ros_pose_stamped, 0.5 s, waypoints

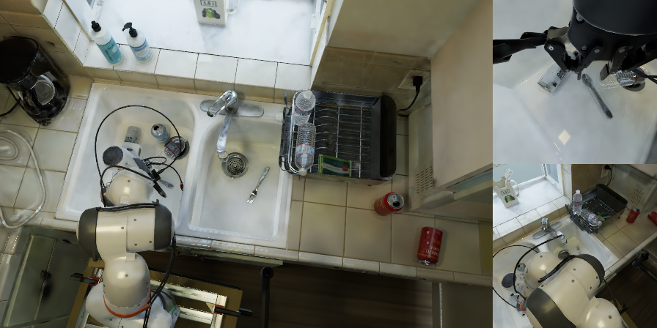R 468 208 -148, 7 6 -100, 73 -68 2, 50. Camera 175 -305 1289, 29 6 -96, 21 -98 0
pose: {position: {x: 0.4678, y: 0.2083, z: -0.1477}, orientation: {x: -0.916, y: -0.399, z: -0.045, w: 0.011}}
gripper: {position: 0.0502}

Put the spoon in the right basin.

pose: {position: {x: 0.4780, y: 0.1427, z: -0.1763}, orientation: {x: -0.801, y: -0.598, z: 0.015, w: -0.018}}
gripper: {position: 0.0436}
